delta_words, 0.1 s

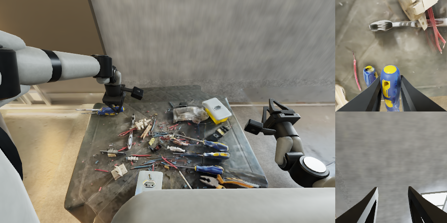R 352 401 414, -1 -9 100, 1 -100 -9, 38. L -210 488 486, -7 100 -1, -1 -1 -100, 23. Base. Camera 567, 0 72 69, 100 1 0

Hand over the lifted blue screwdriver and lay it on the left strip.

R right 42 up 1 away 13 cw 6 open 1 L left 48 down 6 away 6 tipaway 1 ccw 1 close 23
